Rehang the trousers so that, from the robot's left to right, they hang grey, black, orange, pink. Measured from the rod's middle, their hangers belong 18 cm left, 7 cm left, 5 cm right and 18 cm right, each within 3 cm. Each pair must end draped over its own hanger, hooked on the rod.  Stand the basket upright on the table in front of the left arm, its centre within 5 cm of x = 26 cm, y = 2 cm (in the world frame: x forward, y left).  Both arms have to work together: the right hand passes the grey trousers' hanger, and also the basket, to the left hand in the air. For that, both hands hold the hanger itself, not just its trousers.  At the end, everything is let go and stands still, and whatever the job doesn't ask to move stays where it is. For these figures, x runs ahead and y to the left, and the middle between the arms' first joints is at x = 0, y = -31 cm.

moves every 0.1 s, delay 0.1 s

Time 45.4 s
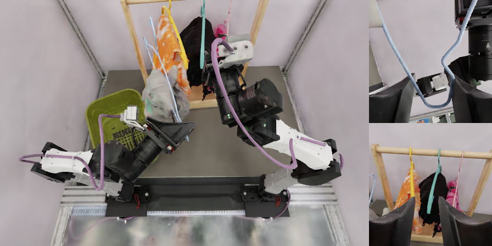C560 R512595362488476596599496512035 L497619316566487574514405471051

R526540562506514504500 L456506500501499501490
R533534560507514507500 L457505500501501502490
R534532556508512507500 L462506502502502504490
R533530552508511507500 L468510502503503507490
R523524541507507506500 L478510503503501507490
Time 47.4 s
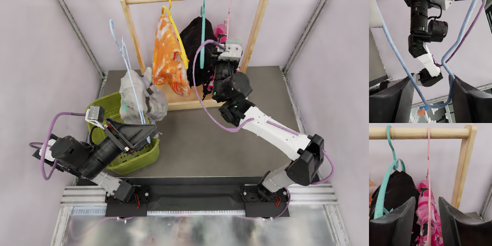C560 R528618394514469594599501485035 L475618315570486570511405470051

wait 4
R502501504499500500500
R503502509497500501500
R505506524493500501500
R505508536488499501500
R505509547485498502500
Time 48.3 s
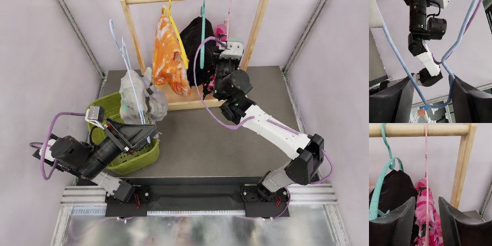C560 R531619400516472595599501483035 L475618315570486570510405470051

R506512551482497502500
R503516546484496502500
R500521540485496501500
R498522530489496500500
R497516523493497500500
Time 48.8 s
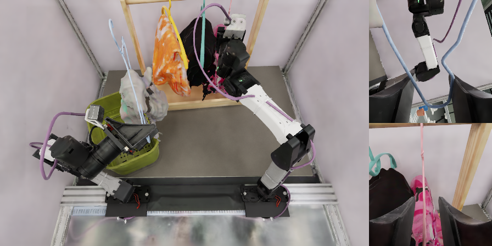C560 R534625418516488598599501484035 L475618315570485570510405470051

R499507514497498501500
R501498508
R501491502
R502488499
R502487498502501502465
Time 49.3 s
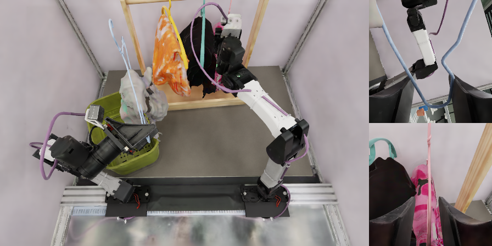C560 R533630423513493599599499487035 L475618315570485570510405470051

R502488498502501501465
R503488498502501501476
R503488498
R502489498
R502489499502501501500
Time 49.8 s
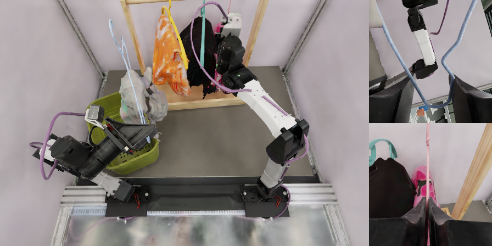C560 R533629423513493599599499487004 L475618315570485570510405470051

R503490498503501502498
R503490498503501502498
R503491498503501502498
R503491498503501502498
R503491498503501502498
R502491498503501502498
R502491498503501502498
R502492498503500502498
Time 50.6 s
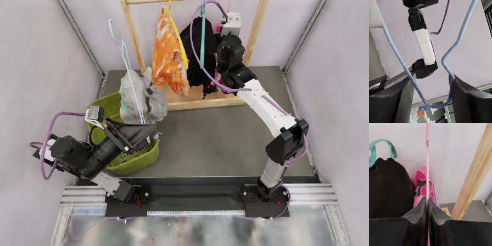C560 R533629423514493599599499486004 L475618315570485570510405470051

R501492498
R501494498
R500496498
R500497498
R500498498
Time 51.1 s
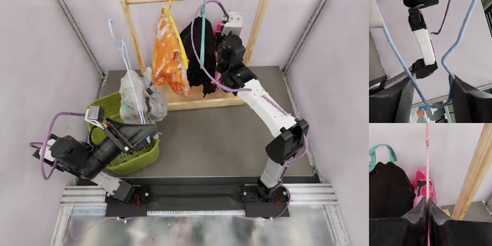C560 R533628423515491599599501485004 L475618315570485570510405470051

R500498498
R501498498
R500498498
R500498498
R500499499
R500499499
hold
R499502500
R499502501
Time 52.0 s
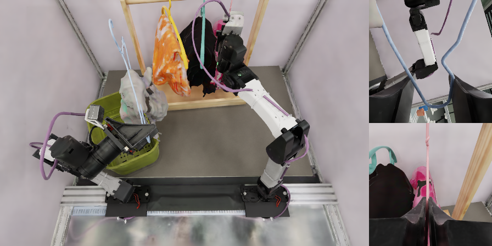C560 R533627423514491599599501486004 L475618315570485570510405470051

R499502501
R499502501
R500501501
R501499502
R503494504
R506489505
R515489506500495499498
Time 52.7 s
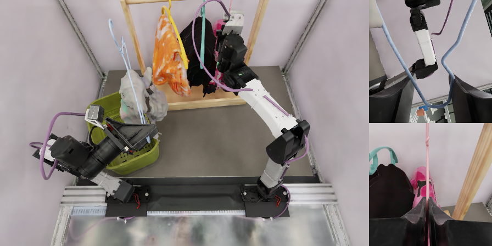C560 R534624422514490599599501486004 L475618315570485570510405470051

R522496507499491499498
R526507508498486498498
R526511504497484498498
R514512501497485498498
R505513502497485499498
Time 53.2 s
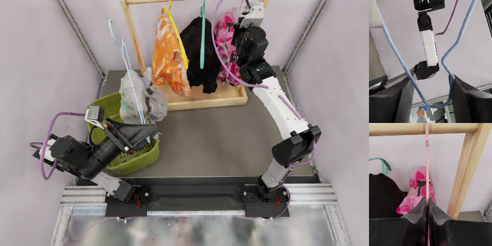C560 R548620424505488599600501496004 L475618315570485570510405470051

R500515503496486499498
R500519505496487499498
R503519504496490499498
R501517503496492499498
R498516501497494500498
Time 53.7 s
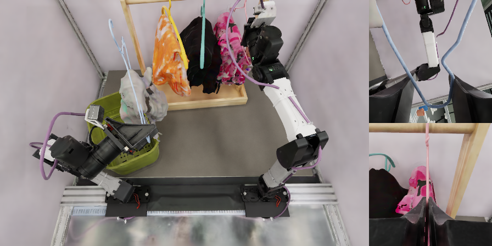C560 R550621424492489599600500508004 L475618315570485570510405470051

R499516501497496500498
R501518501497498500498
R502516502
R502514502
R501511502
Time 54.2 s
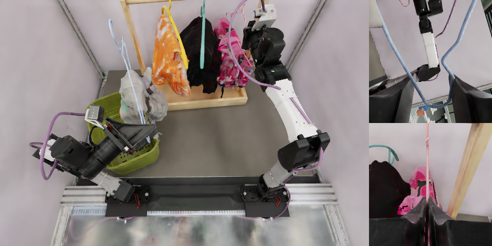C560 R550625424488492599599500512004 L475618315570485570510405470051

R501507502
R501505502
R502503502
R502503502
R502503502
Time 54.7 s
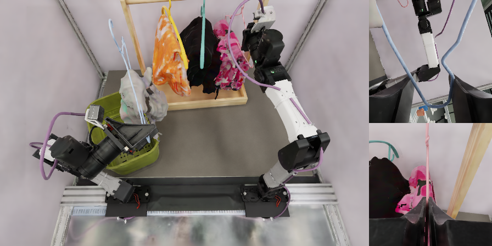C560 R550626424487493599599500513004 L475618315570485570510405470051

R502501502
R502499501
R502497501
R501497500
hold
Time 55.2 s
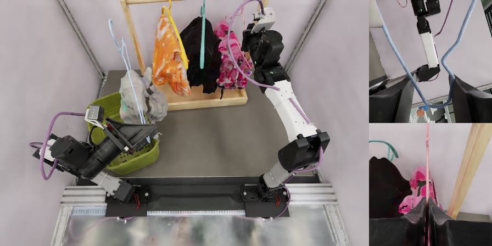C560 R550627424487492599599501513004 L475618315570485570510405470051

hold
hold
hold
hold
hold
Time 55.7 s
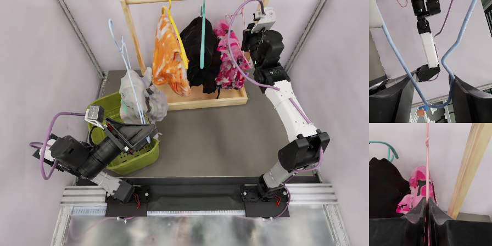C560 R550626424487492599599501513004 L475618315570485570510405470051

hold
R500500500500500500532
R500500500500500500532
R499501500500500500527
R499509501497500499500
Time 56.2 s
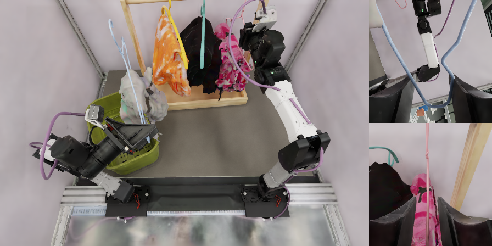C560 R551622423488486598599502512034 L475618315570485570510405470051

R498516504495500499500
R498518505494500498500
R498518505494500498500
R498516500494500498500
R499513496494500499500
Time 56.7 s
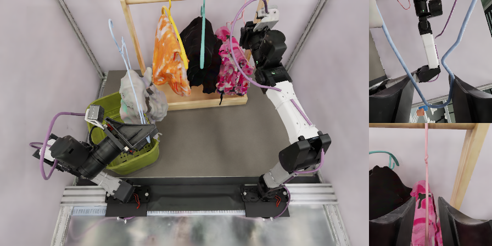C560 R551623423488488599599501512034 L475618315570485570510405470051

R500505482495499499500
R502497469496499499500
R505489449
R505482435
R504484425
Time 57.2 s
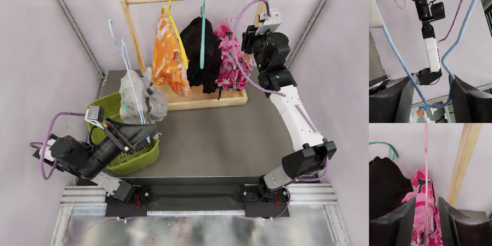C560 R552621412488491599599501512034 L475618315570485570510405470051

R502490424500499500500
R472503453502496500500
R444512484503494500500
R420519510505493500500
R412520521508494500500
